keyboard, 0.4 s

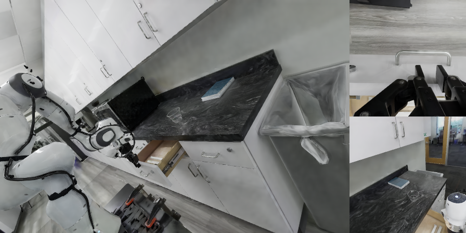R -549 437 877, -5 100 -5, -73 -1 69, 25. Camera 382, -19 30 93, 85 53 0

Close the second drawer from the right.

> d35 f3 w36 i6 l6 x1
